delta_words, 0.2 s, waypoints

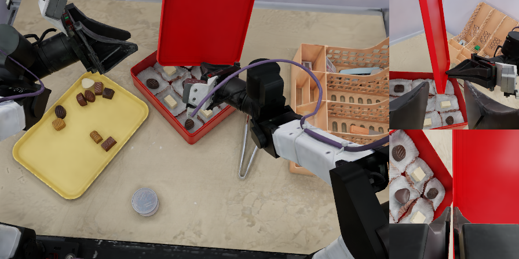R 25 645 420, -76 25 60, 15 -83 54, 2. L -125 528 406, 88 -10 46, 40 -35 -85, 46. Camera 808, 1 92 39, 100 -1 0

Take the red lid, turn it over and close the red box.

R left 5 up 26 near 1 tipaway 8 ccw 1 tipleft 2 close 2 L close 1
